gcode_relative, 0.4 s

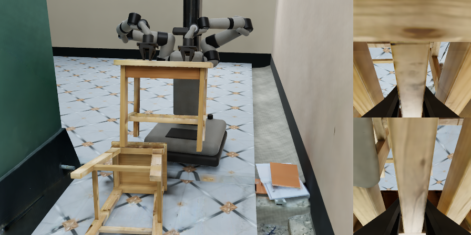R 413 -118 171, 44 6 -90, -10 100 2, 26. L 261 57 139, 43 5 -90, -11 99 0, 24. Camera 2079 452 510, -91 -23 -34, -24 97 0

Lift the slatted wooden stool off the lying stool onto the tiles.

T1 G91 G1 X-2.7 Y49.1 Z-1.3 A0.0 B0.1 C-0.8 S0.0
T2 G91 G1 X0.1 Y50.4 Z-0.5 A0.6 B0.2 C-1.4 S0.0
